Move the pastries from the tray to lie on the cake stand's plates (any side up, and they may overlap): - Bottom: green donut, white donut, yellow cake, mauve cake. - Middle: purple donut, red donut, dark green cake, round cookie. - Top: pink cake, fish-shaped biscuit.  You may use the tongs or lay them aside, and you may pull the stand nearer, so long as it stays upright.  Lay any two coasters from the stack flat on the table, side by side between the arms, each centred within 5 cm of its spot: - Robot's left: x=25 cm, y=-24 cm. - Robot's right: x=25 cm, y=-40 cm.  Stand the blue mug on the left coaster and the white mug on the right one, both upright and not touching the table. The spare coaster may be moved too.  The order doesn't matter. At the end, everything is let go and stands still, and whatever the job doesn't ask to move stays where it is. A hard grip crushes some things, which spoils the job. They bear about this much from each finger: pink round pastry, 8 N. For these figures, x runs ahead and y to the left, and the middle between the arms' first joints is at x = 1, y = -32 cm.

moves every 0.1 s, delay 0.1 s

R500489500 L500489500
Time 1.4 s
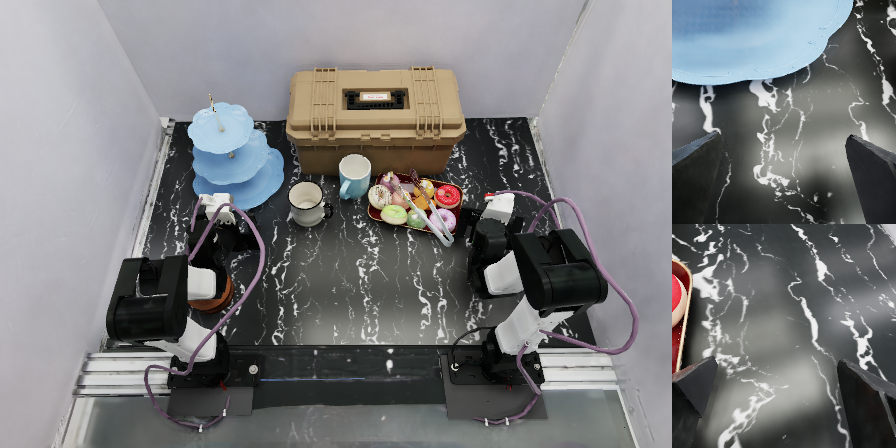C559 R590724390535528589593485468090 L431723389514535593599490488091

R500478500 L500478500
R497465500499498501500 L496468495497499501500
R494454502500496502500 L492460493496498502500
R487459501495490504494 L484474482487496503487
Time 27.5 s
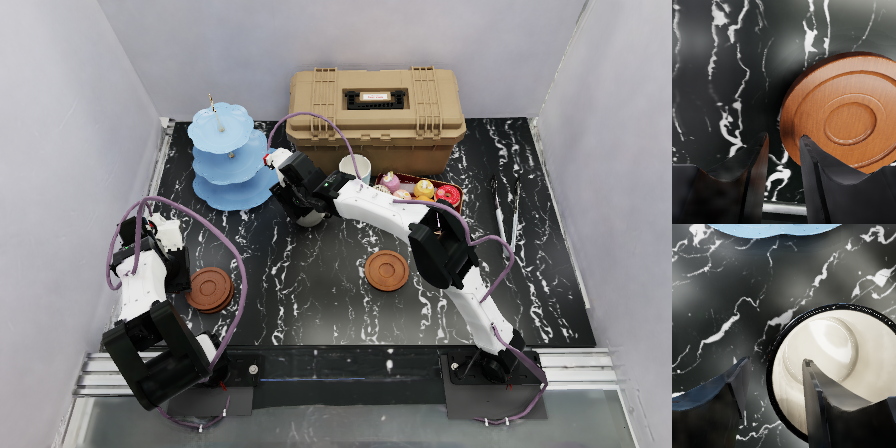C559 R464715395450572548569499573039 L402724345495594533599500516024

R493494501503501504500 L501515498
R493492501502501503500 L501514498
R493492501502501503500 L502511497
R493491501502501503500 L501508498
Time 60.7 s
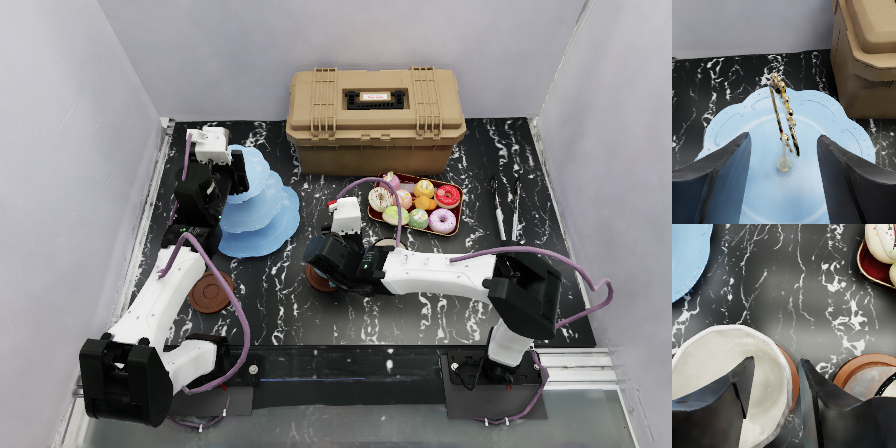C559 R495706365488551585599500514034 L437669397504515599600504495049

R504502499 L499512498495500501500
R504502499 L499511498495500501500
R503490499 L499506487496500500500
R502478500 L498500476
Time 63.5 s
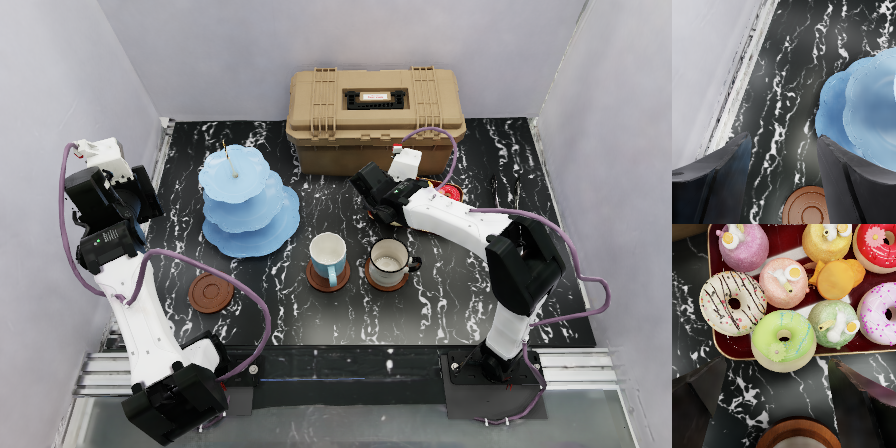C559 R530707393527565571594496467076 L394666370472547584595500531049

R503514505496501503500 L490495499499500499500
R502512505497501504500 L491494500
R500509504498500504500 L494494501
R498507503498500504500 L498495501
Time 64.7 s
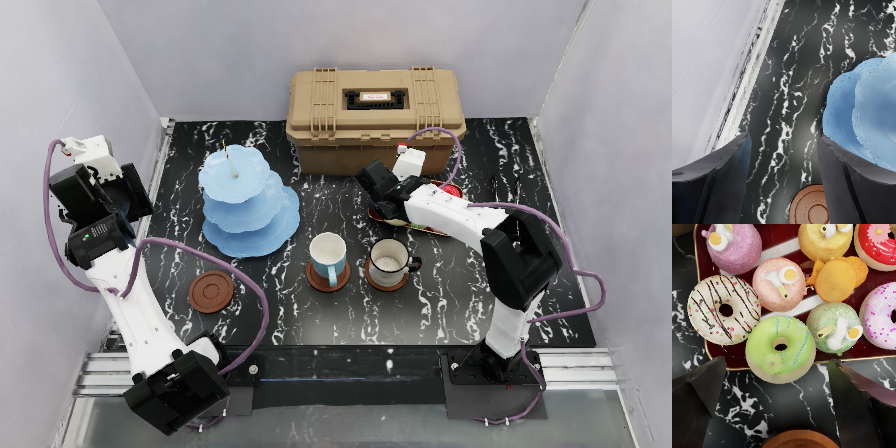C559 R531711395527568568594498465076 L391664370472548583595500532049

hold
hold
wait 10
R501509500
R501517501
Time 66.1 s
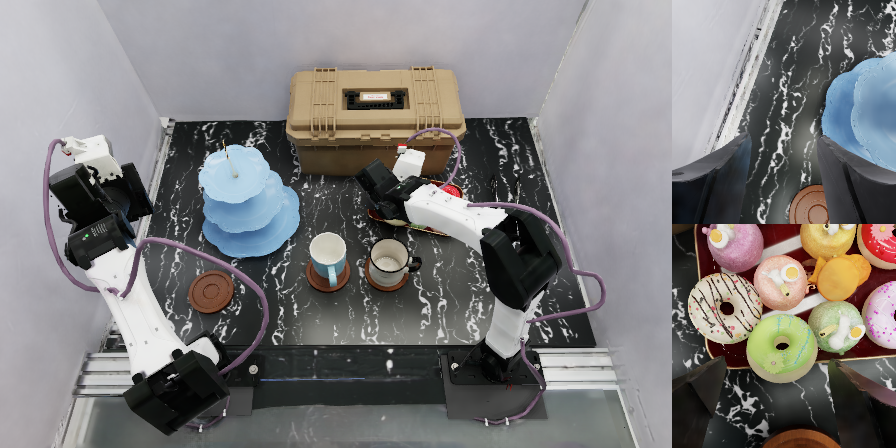C559 R531712394526568568594498465076 L391664370473548583595500531049

R501517501
R499517503
R498516505
R498515505
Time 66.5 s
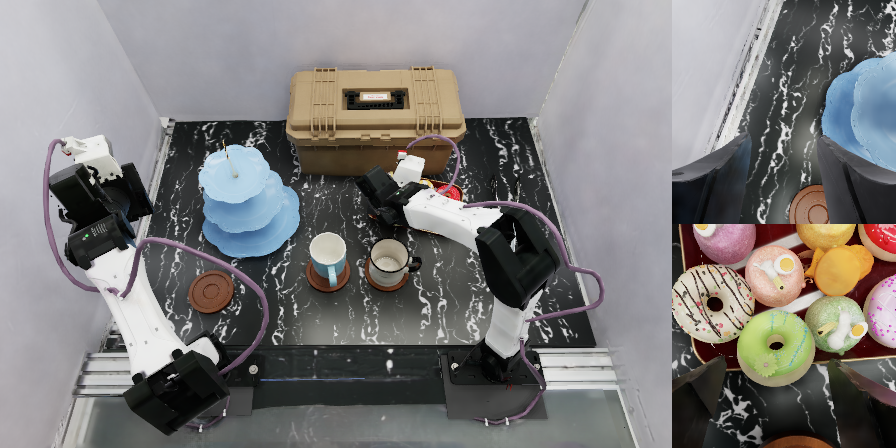C559 R532717394527569567594497465076 L391664370473548583595500531049

R499514504
R499510504
R499509504
R498509504
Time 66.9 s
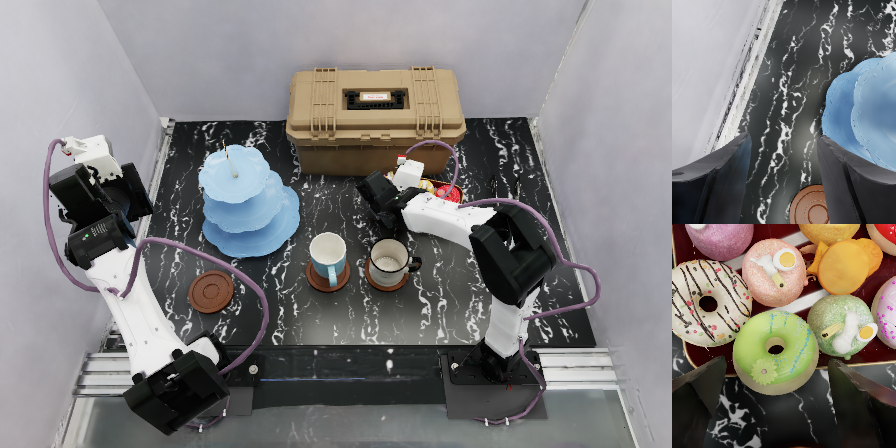C559 R532721394527569568594498465076 L391664370473548583595500531049

R499511503
R499511502
R499508502
R499505502
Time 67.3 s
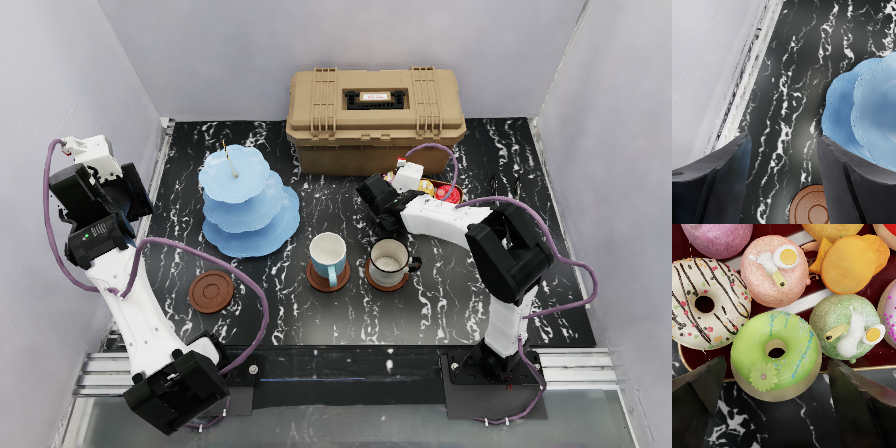C559 R532723394527569568594498465076 L391664370473548583595500531049

R499502502
R499502502
R500502502
R500502502
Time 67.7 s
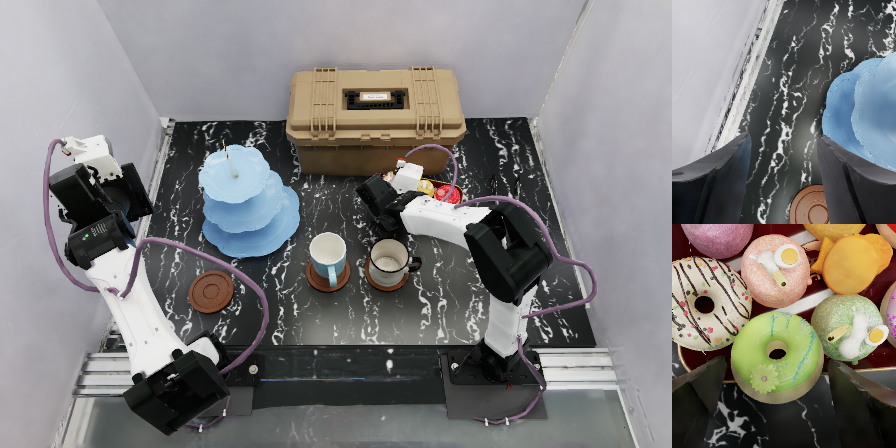C559 R532724394527568568594498465076 L391664370472548583595500532049

R500502501
hold
hold
hold
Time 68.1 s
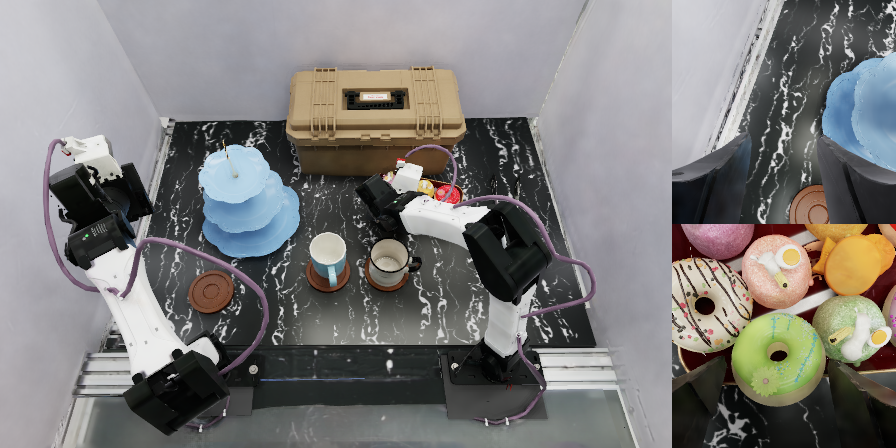C559 R532724395527568568594499465076 L391664370472548583595500532049

hold
R500500500500500499494
R500500500500500499494
R500500500500500499488
R500499500501500500488
R500498500501500500488
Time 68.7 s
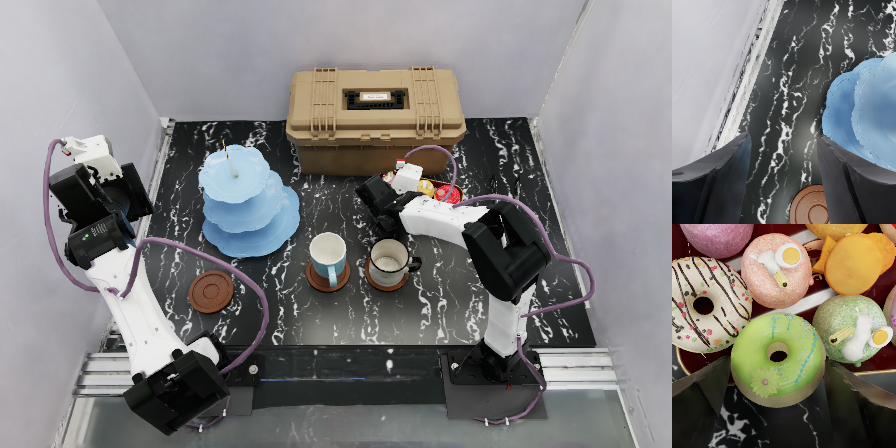C559 R532725395527568568594498465067 L391664370472548583595500532049

R500498500501500500488
R500498500501500500488
R500498500501500500494
R500498500501500500494
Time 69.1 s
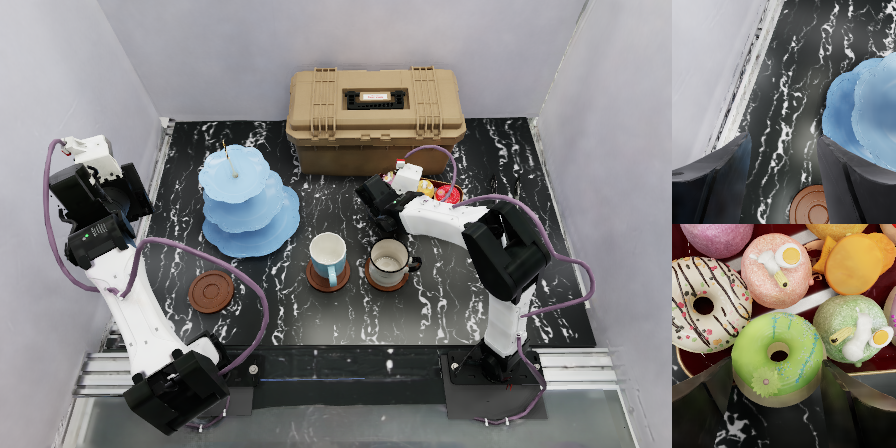C559 R532725395527568568594498465062 L391664370472548583595500532049

R500487502503501501494
R499475503505501503504
R499464503505501503500
R499455503504500503500
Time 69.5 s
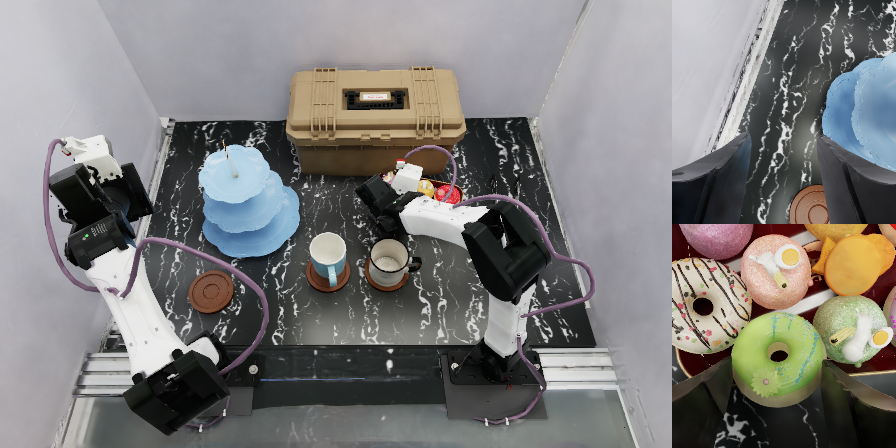C559 R532724395527568568594499465062 L391664370472548583595500532049

R499459503504500503500
R498468503503500502500
R499480500
R500487500
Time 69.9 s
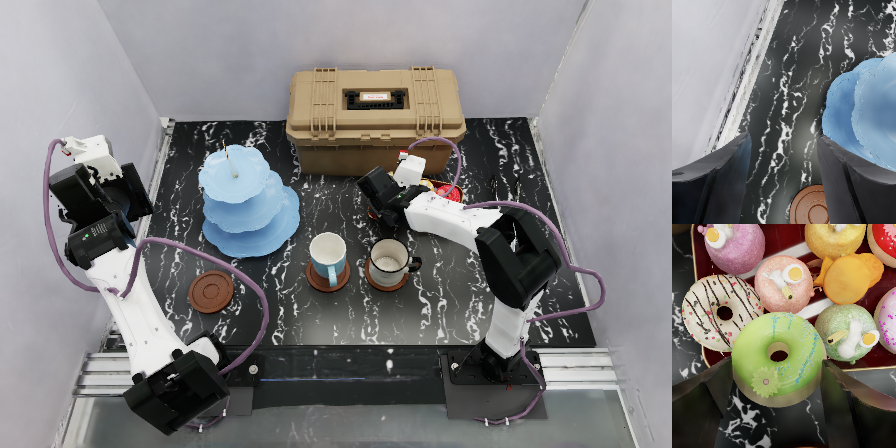C559 R531717395525566570594502465062 L391664370472548583595500532049

R499486501
R499486502
R498487502
R499490501
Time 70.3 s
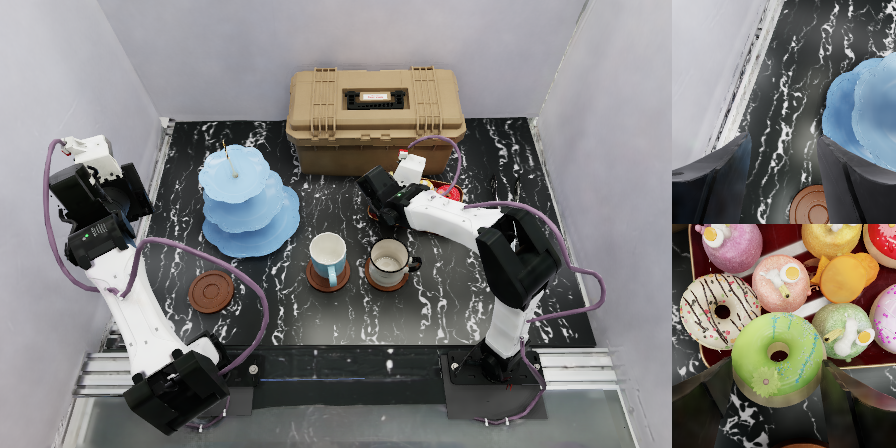C559 R531715395526567570594501465062 L391664370472548583595500532049

R499493501
R500496501
hold
hold
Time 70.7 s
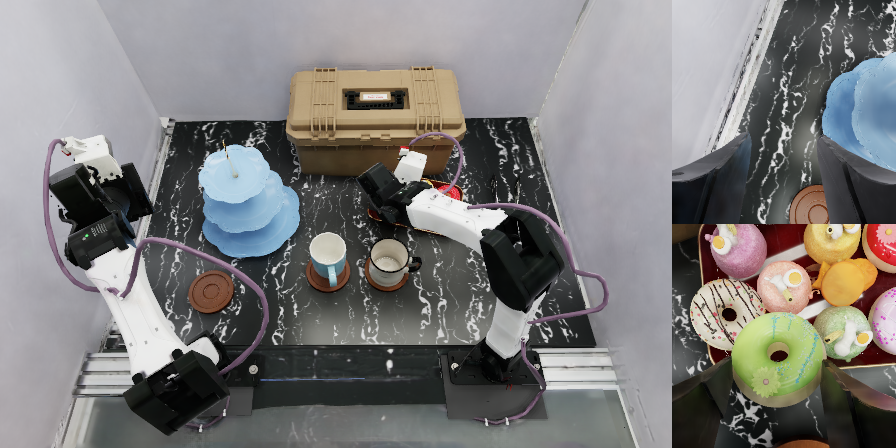C559 R531713396525566571594502465062 L391664370472548583595500532049

hold
R497495503501496500500
R494489506503491499500
R489480511505484499500
R484472516507479500500
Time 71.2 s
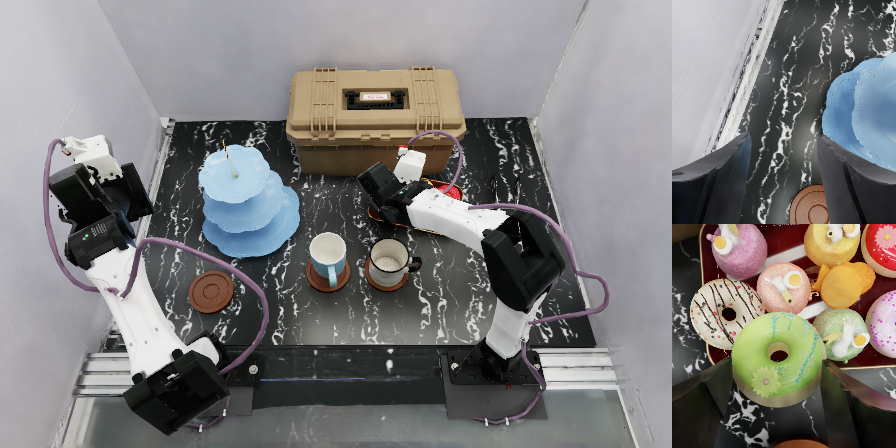C559 R531712396524565572595500468062 L391664370472548583595500532049

R481470519508475501500
R479472519508472501500
R476476518507470501500
R472479517507469501500
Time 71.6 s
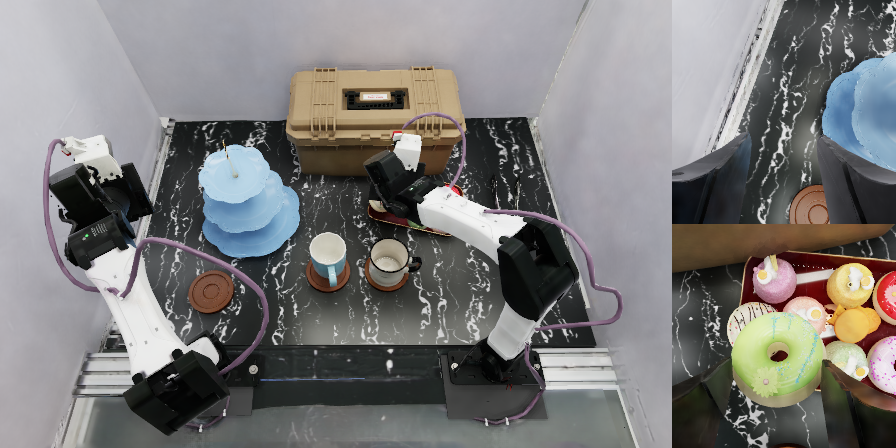C559 R528701401510559580599501487062 L391664370472548583595500532049

R467485514507468502500
R464487512507467502500
R459489510508467504500
R457490508509467504500
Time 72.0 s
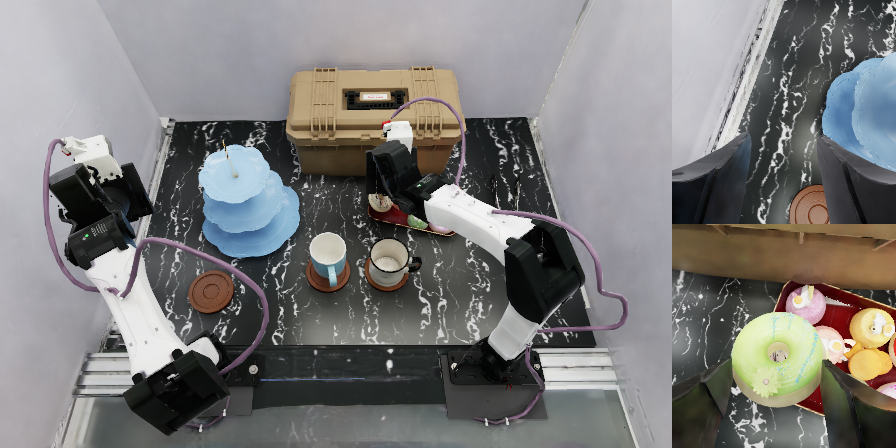C559 R522695405490554583599500512062 L391664370472548583595500532049

R454491506509467506500
R453494505509467506500
R453497505508467506500
R453500505508467506500
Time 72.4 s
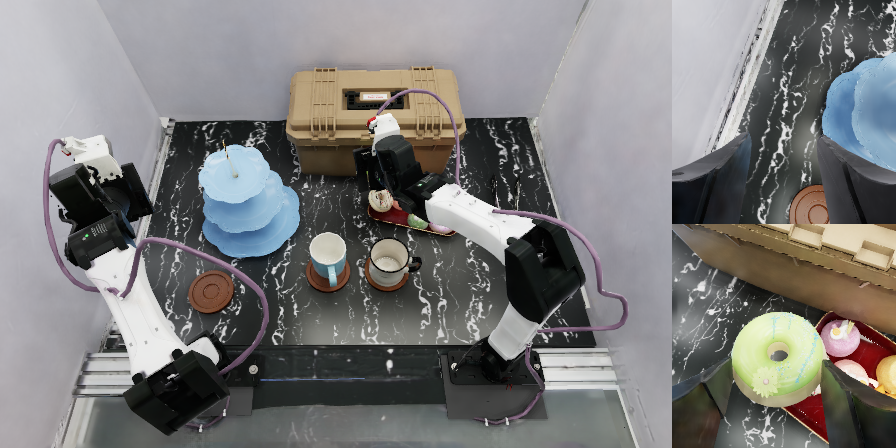C559 R512691406467547582593500538062 L391664370472548583595500532049

R452503506507466506500
R451501506507466507500
R450498506507466508500
R449494504509466510500
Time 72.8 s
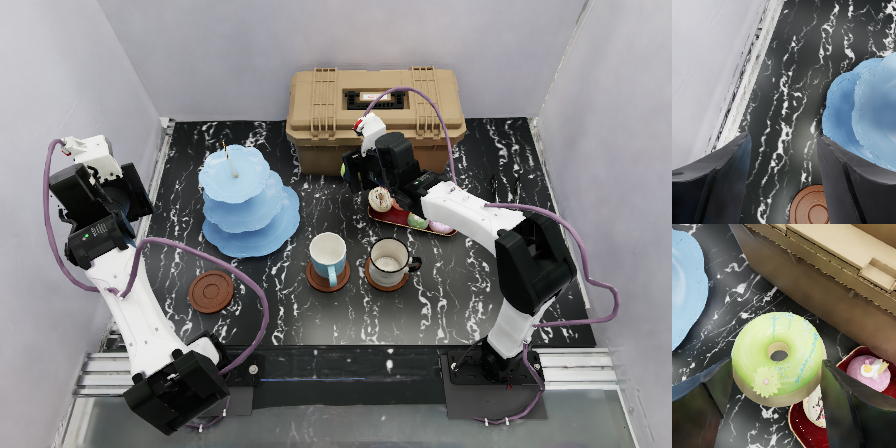C559 R503692408446544572580501560062 L391664370472548583595500532049

R448502500509465511500
R449512497509465511500
R451524493508467511500
R454530491508469511500
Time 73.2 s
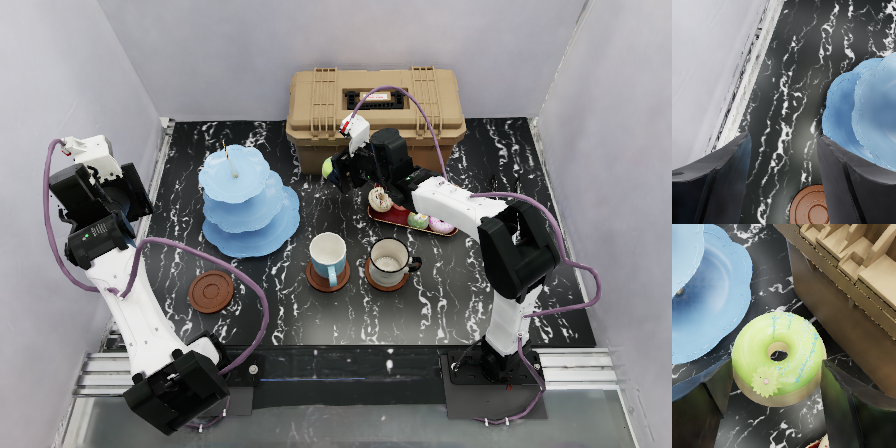C559 R492694408427536558562502578062 L391664370472548583595500532049

R461525490507473511500
R464526487507474512500
R465529485507474512500
R466532484507475511500
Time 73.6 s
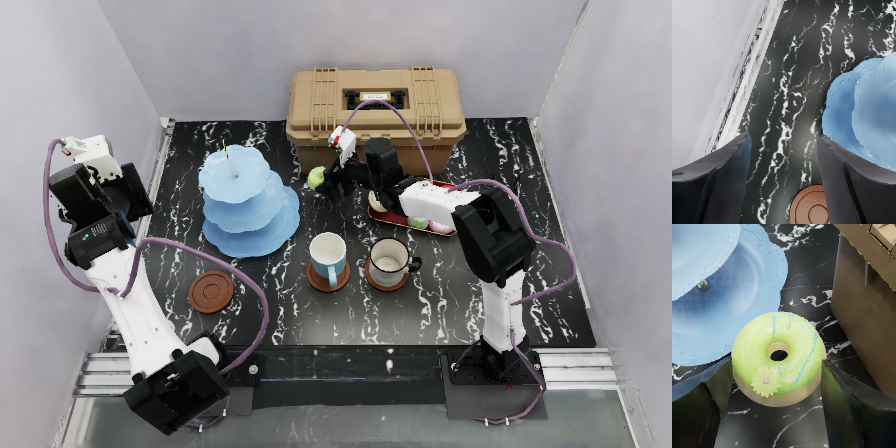C559 R483703408415529544546503589062 L391664370472548583595500532049

R463537483505476510500
R462534484505477510500
R465520486505480509500
R463509488506483509500
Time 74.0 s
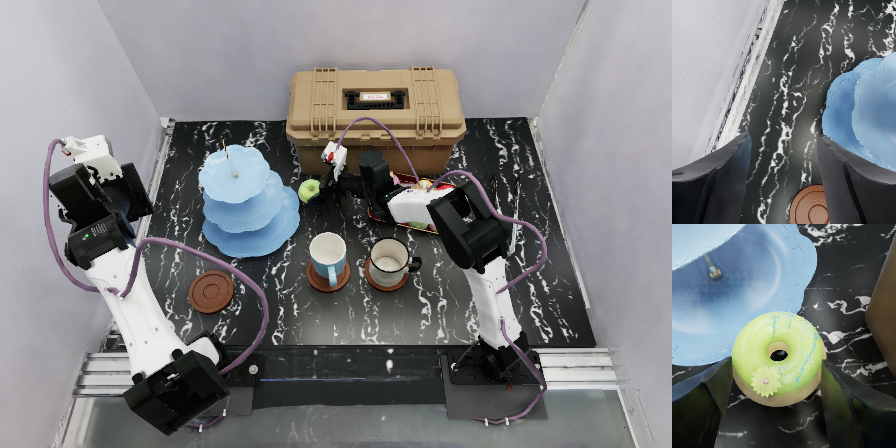C559 R477714407409525533535504594062 L391664370472548583595500532049

R464502490505487507500
R465501492504489506500
R470509491502491504500
R477517490500492503500
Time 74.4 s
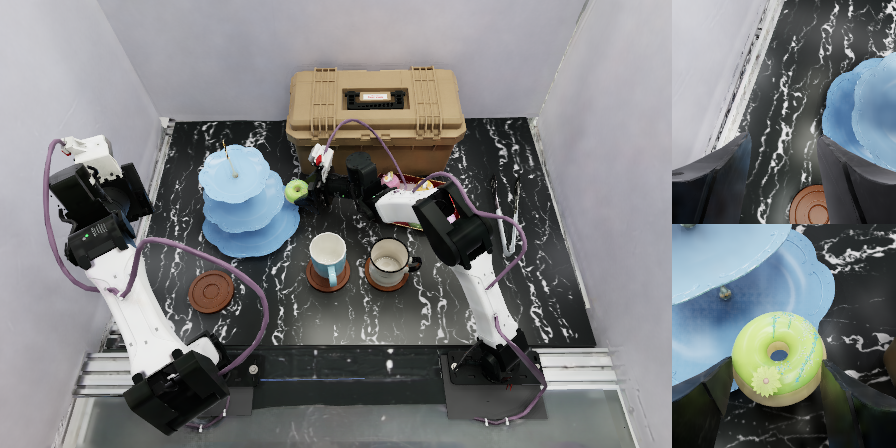C559 R467715408405518526526501596062 L391664370472548583595500532049

R483521492499493502500
R486520493499494502500
R488517493499495502500
R488515492499495503500
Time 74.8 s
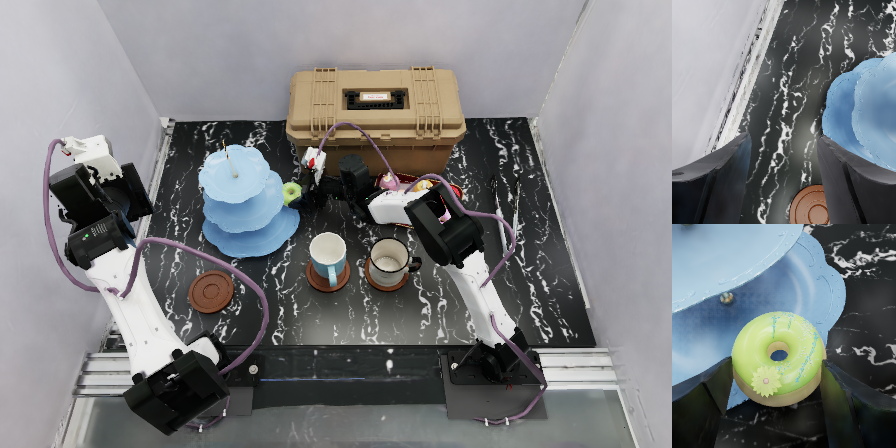C559 R463718408405518524525501597062 L391664370472548583595500532049

R487515491500494503500
R487517492500494503500
R489516492499495502500
R491513492499495502500
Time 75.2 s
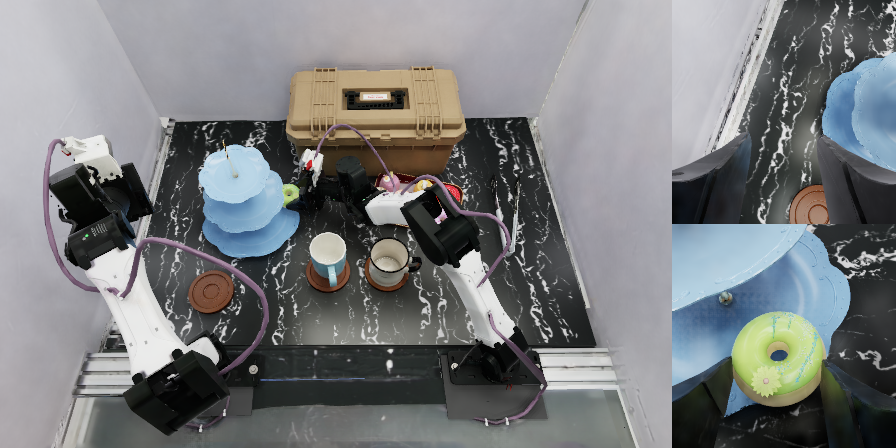C559 R461720408404518523524501597062 L391664370472548583595500532049

R492510491499495503500
R492509491499495503500
R493510491499495503500
R493510491499495502500
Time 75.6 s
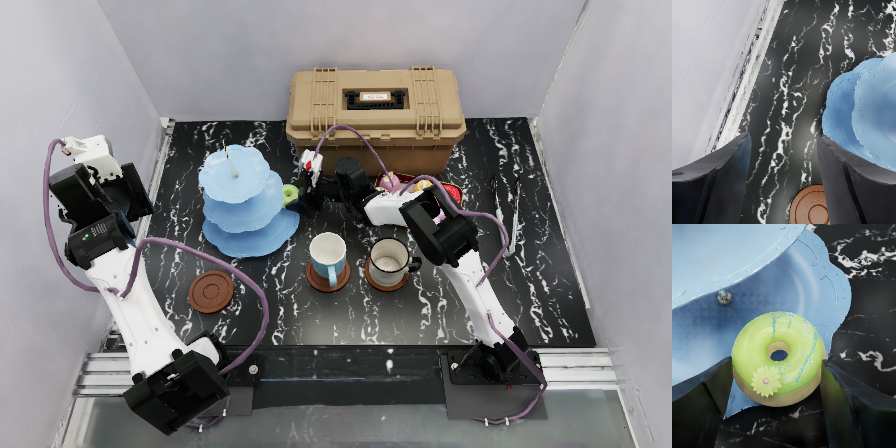C559 R461721408404518523524500597062 L391664370472548583595500532049

R494510491499495502500
R495505492499496502500
R497503493498496501500
R498503494498497500500
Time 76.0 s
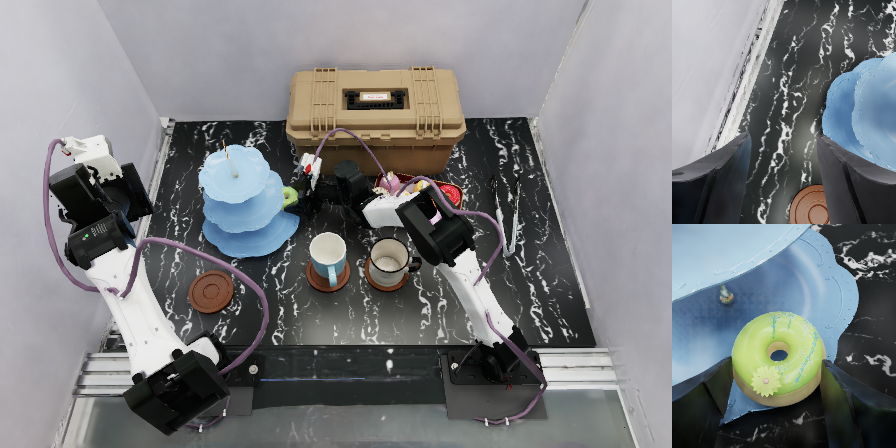C559 R460723407404516522522500598062 L391664370472548583595500532049

R500502497
hold
R502501501
R502501502
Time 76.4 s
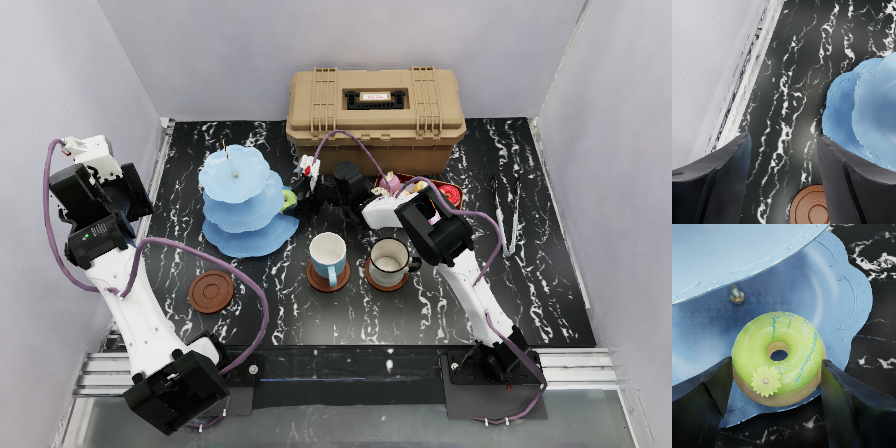C559 R459723405403515519519502598062 L391664370472548583595500532049

R502501502
R502501502
R502501502
R502501502
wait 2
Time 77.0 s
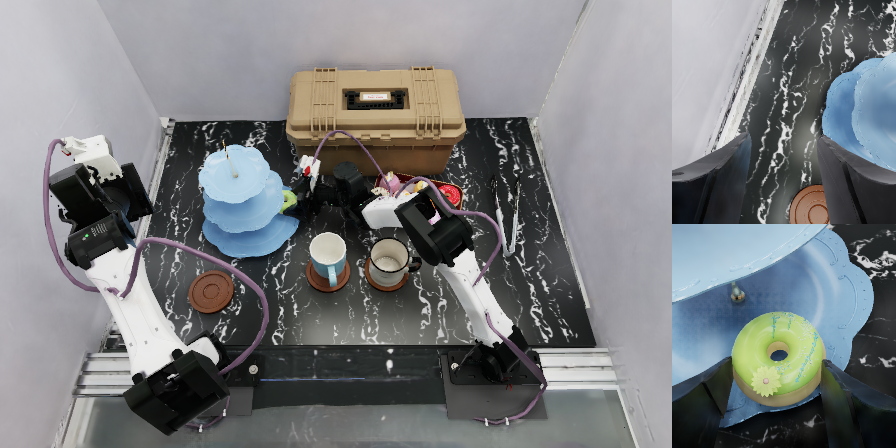C559 R459723405403516519519502598062 L391664370472548583595500532049

R500500501500501500515
R500500500500501500515
R500499500501501500512
hold
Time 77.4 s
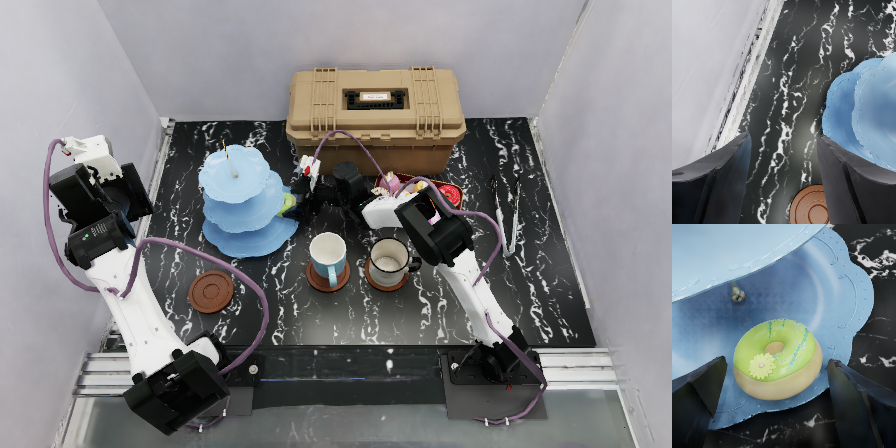C559 R459723405403516519519502598076 L391664370472548583595500532049

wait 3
R502492501
R504483501501500501500
R512479498
R519474495500500500500
R530469492
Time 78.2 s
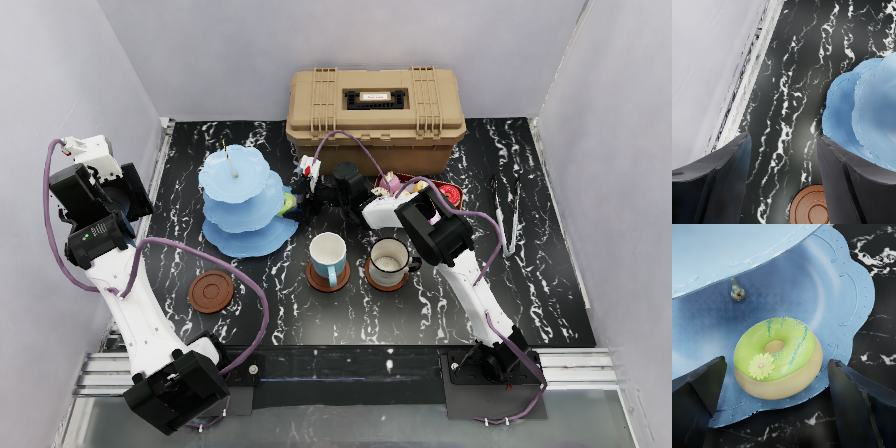C559 R460724404403517519520503598076 L391664370472548583595500532049

R538466494
R542463495502496499500
R543464496502493496500
R535468494502492495500
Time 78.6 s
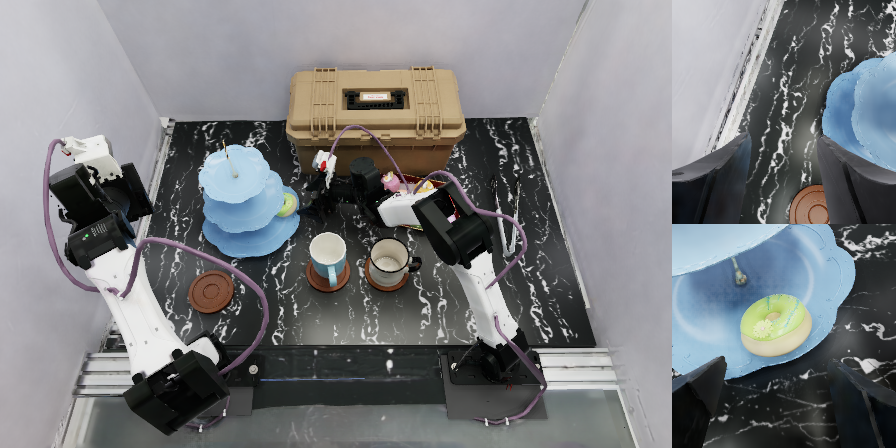C559 R471717404404519521522504597076 L391664370472548583595500532049

R537476490501493493500
R539486486499494492500
R545493486498495490500
R537494488498496492500
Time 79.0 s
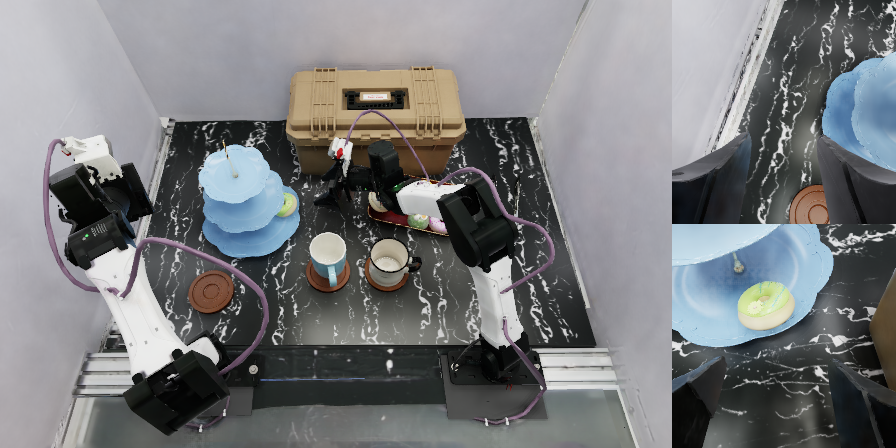C559 R482710405405524519520502598076 L391664370472548583595500532049

R539494489499498493500
R540496488499498493500
R545498486498499493500
R537495489499499494500
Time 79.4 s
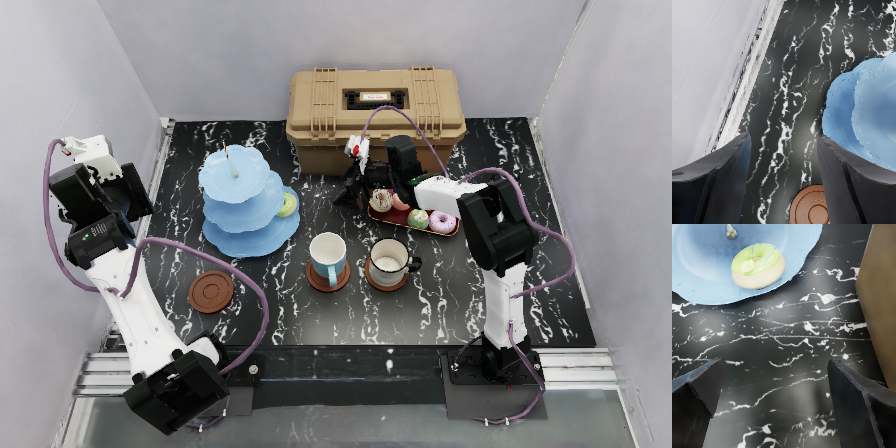C559 R494710405408532521523503597076 L391664370472548583595500532049

R538497492499499494500
R534499493499497494500
R533503493498497494500
R530502493498497495500
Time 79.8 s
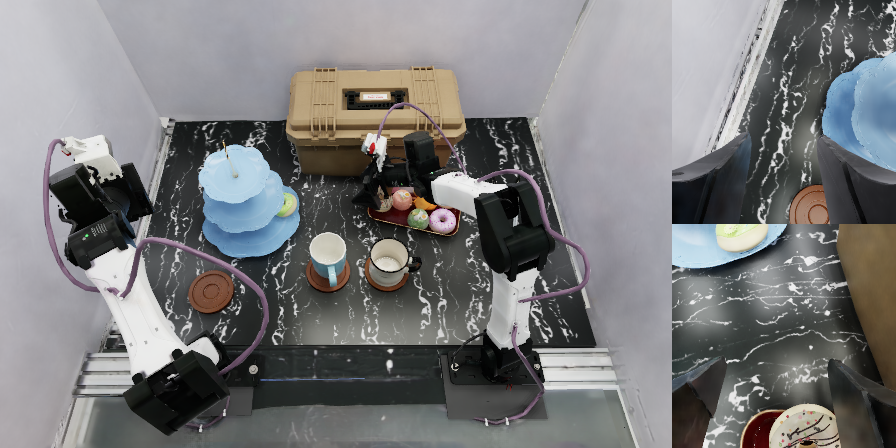C559 R506711407411539524526502596076 L391664370472548583595500532049

R524497493499497497500
R513491492500495499500
R509488493501495500500
R507487495502495501500
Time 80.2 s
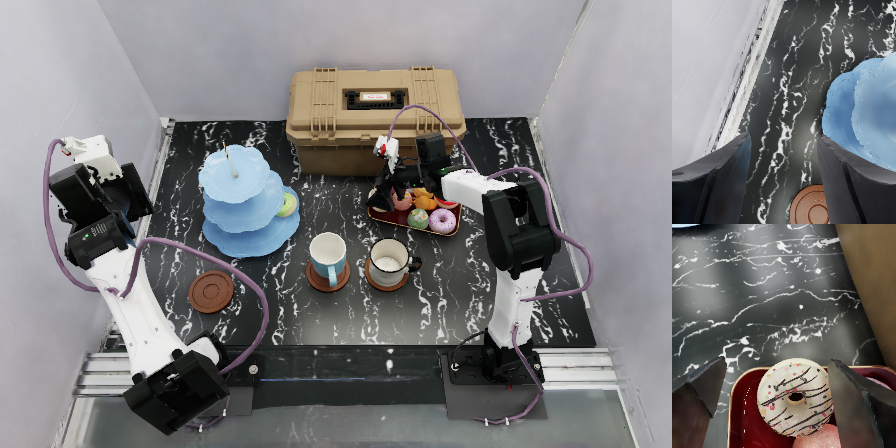C559 R514714407414544524529504596076 L391664370472548583595500532049

R507485497502495501500
R508484499503496501500
R507485500503496501500
R506487499502495502500
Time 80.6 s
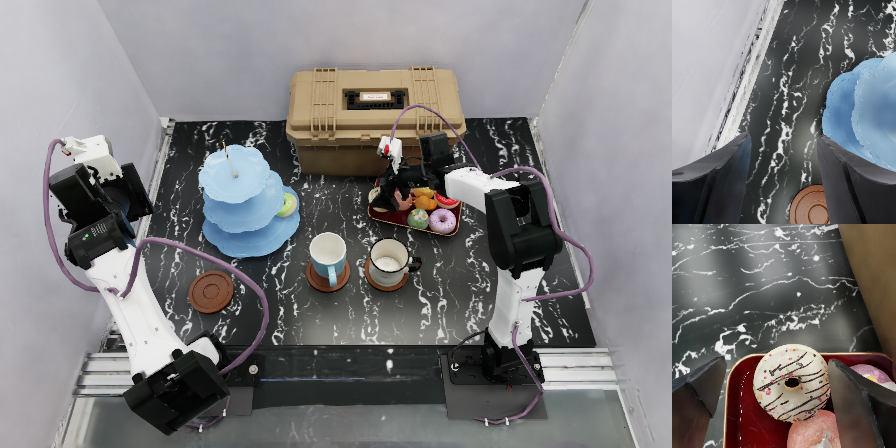C559 R517715407415547523528504596076 L391664370472548583595500532049

R506487499502495502500
R503487498502495502500
R501489496501496502500
R498490495501496502500
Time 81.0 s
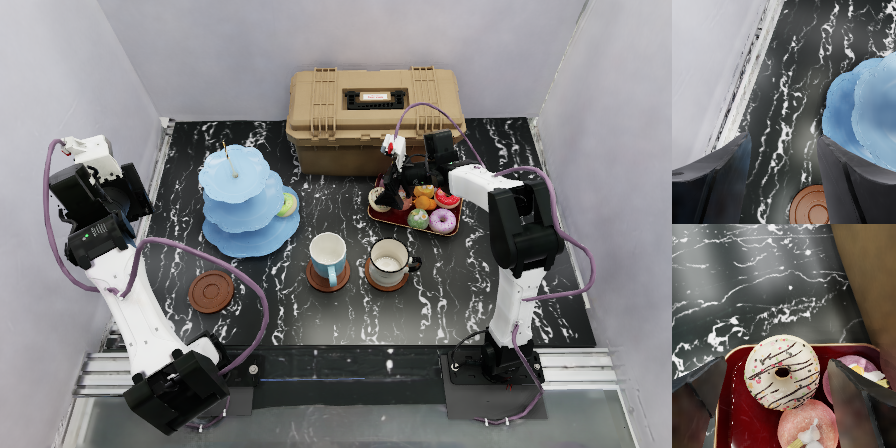C559 R519715408415547524528502596076 L391664370472548583595500532049

R497489495501496503500
R497489495501496503500
R497489495501496503500
R498489496501496503500
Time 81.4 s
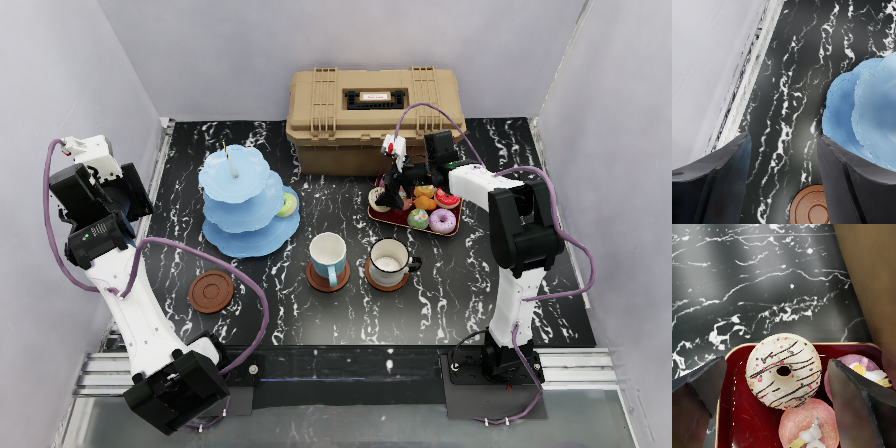C559 R520715408415547523527503596076 L391664370472548583595500532049

R498490497501497502500
R499490499
R500493500
R500496501
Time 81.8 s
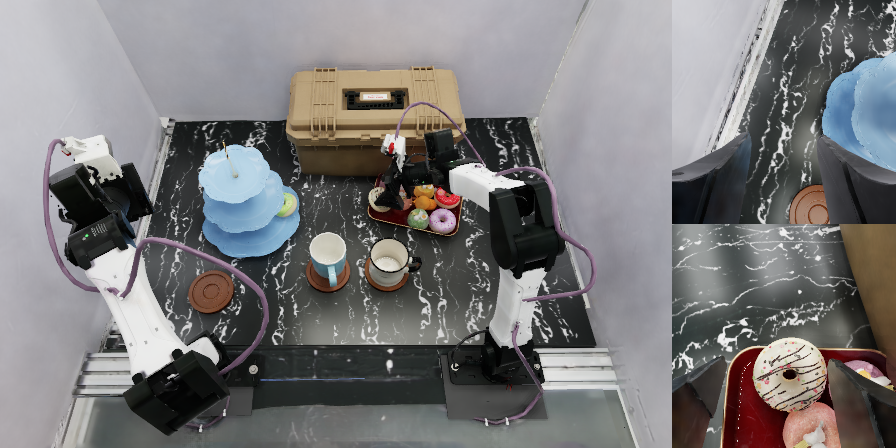C559 R519713407413546520524503597076 L391664370472548583595500532049

hold
hold
R501502500
R501502500
R501502500
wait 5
R501510502
R502518503
R502519503
R502525503
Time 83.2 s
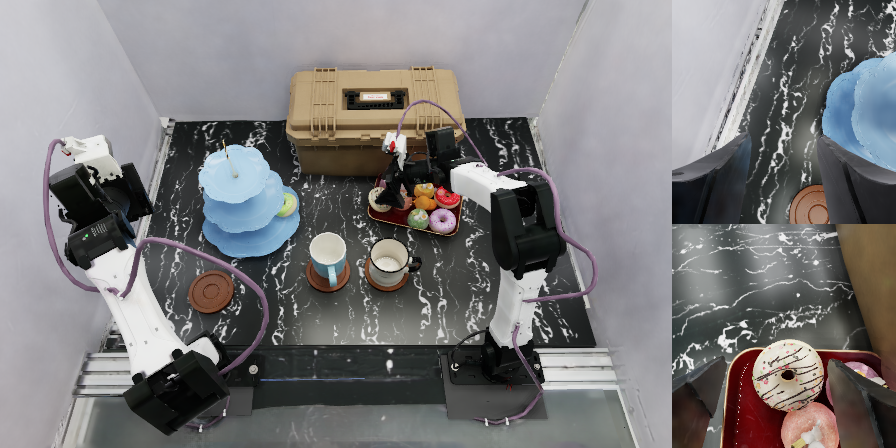C559 R519711407413545521524502597076 L391664370472548583595500532049

R501530501
R501535499
R500535498
R500530498
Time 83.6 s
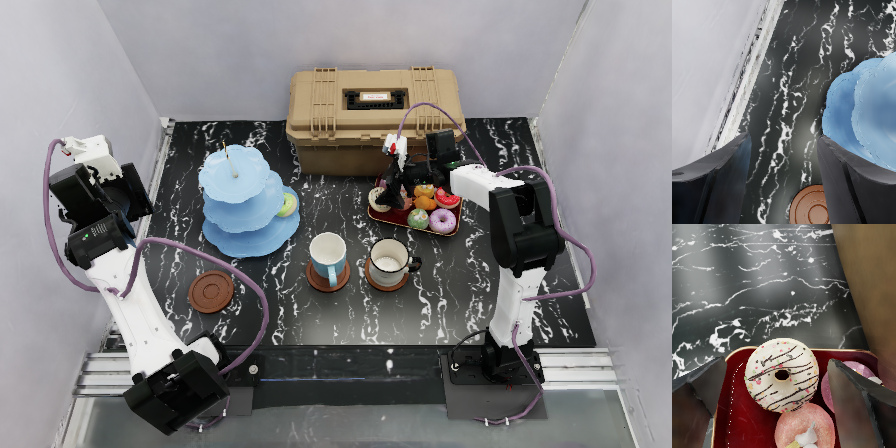C559 R519713408413544522524501597076 L391664370472548583595500532049

R500527499
R500526499
R500528498
R501530498
